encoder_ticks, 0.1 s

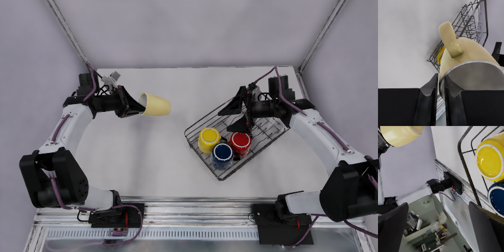R joints 10 80 61 -31 -56 48, 270 -95 242, 21 88 -42, -13 -40 -91, 86. L joints 7 85 66 -34 49 -24, 342 210 212, 49 -70 -52, -2 -60 80, 6. Camera -113 13 858, 50 3 -86, 1 -100 -3
2162,2964,2746,1700,1416,2594,86,2127,3012,2795,1666,2602,1774,6

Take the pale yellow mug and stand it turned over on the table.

2149,2977,2802,1543,1509,2527,86,2171,3065,2890,1526,2544,1881,0
